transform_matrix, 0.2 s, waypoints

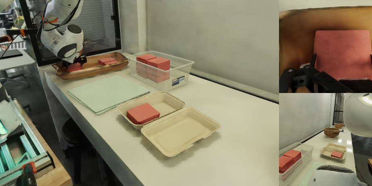R 465 464 31, 12 64 -76, 98 -18 0, 88. Camera 25 -689 409, 58 68 -45, 75 -66 -5
matrix: 0.139 0.983 0.116 0.465 0.746 -0.182 0.641 0.464 0.651 -0.002 -0.759 0.031; gripper: 0.088

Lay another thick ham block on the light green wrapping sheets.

matrix: 0.139 0.984 0.115 0.466 0.742 -0.180 0.646 0.465 0.656 -0.004 -0.755 0.028
